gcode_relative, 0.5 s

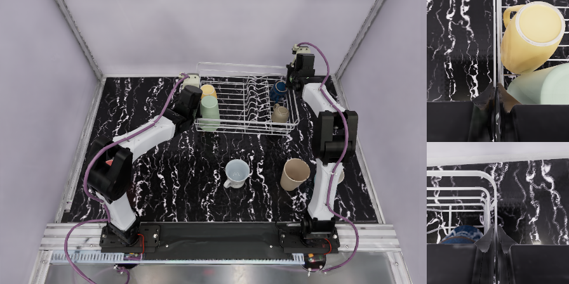R 600 -303 128, 82 -6 -57, -6 -100 2, 2. L 445 98 156, 86 -5 -51, -5 -100 1, 4. Camera -174 12 952, 50 1 -86, 0 -100 -1

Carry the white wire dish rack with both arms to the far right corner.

T1 G91 G1 X4.5 Y-71.8 Z-0.1 A-0.1 B-0.1 C0.1 S0.0
T2 G91 G1 X4.1 Y-72.0 Z-0.2 A0.2 B0.1 C0.2 S0.0
